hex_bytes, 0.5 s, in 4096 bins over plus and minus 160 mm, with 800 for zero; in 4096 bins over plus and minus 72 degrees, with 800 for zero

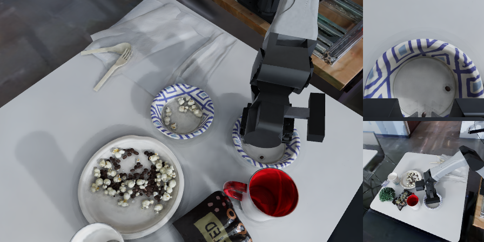R 155 559 254, 25 96 -8, -26 -1 -97, 21. Camera 578, 0 88 47, 100 0 0

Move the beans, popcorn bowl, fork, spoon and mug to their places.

7F07DF82980A7F67F3B92
